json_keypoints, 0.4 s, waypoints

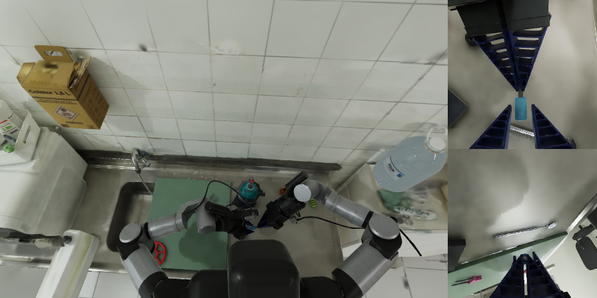R 271 -96 74, -31 55 -78, -94 -5 34, 5. L 265 -62 67, -5 -72 -70, -98 -10 17, 27. Camera 58 50 1170, 48 0 -88, -2 -100 -1
{"right": {"points": [308.6, -161.3, 167.2, 283.1, -95.1, 69.7, 259.2, -96.4, 78.3]}, "left": {"points": [271.1, 23.6, 150.8, 242.1, -64.6, 71.2, 288.5, -60.0, 63.2]}}

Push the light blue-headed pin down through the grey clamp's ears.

{"right": {"points": [308.8, -161.3, 167.3, 280.7, -95.3, 70.5, 261.9, -96.3, 77.4]}, "left": {"points": [271.6, 23.7, 150.5, 256.0, -63.2, 68.6, 275.7, -61.2, 65.2]}}
